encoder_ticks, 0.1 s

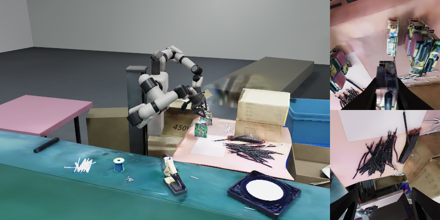R joints 48 76 101 -139 13 -57 -76, 356 -244 258, 55 20 -81, 12 94 32, 66. L joints -84 78 -83 -134 -67 -55 -30, 322 147 167, 18 -14 -97, 49 87 -3, 22. Torso joints 560. Base. Camera 327 -1875 863, -12 93 -34, 99 12 0
2591,2913,3194,471,2192,1399,1186,66,1094,2935,1101,523,1282,1425,1710,22,560,0,0,2048

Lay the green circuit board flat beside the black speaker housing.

2591,2910,3171,471,2172,1421,1215,68,1069,2878,1090,558,1346,1443,1705,8,560,0,0,2048
